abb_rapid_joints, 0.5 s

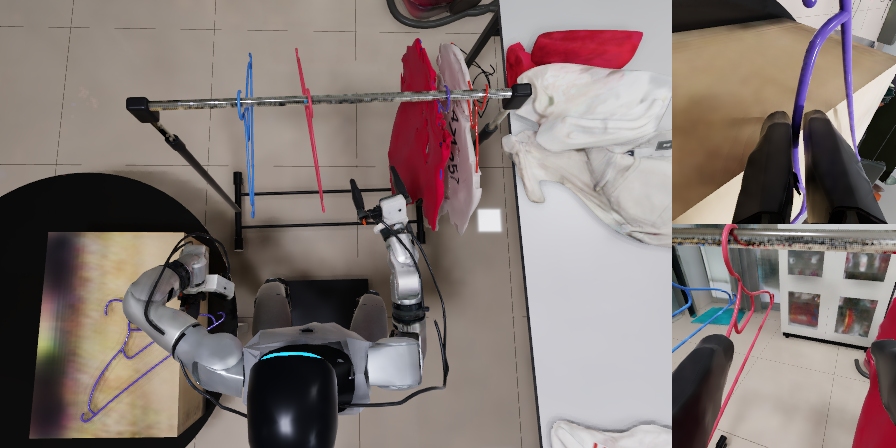R joints -3 -10 -4 -26 16 32 11, 352 -141 908, 95 29 -9, 29 -96 -2, 77. L joints -56 64 -106 8 -13 28 -77, 86 274 724, -70 20 -69, -71 -7 70, 4. Camera 86 -25 1863, 18 -4 -98, -3 -100 3
T_ROB_R: MoveAbsJ [-2.8,-10.2,-3.7,-25.6,16.4,31.9,11.5], vmax, fine, tool0;
T_ROB_R: g_MoveTo 76.6;
T_ROB_L: MoveAbsJ [-55.8,63.6,-106.4,8.3,-12.9,28.1,-76.9], vmax, fine, tool0;
T_ROB_L: g_MoveTo 3.7;

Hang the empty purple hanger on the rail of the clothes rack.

T_ROB_L: MoveAbsJ [-79.6,81.9,-113.4,-24.4,-5.0,33.0,-81.1], vmax, fine, tool0;
T_ROB_L: g_MoveTo 0.0;
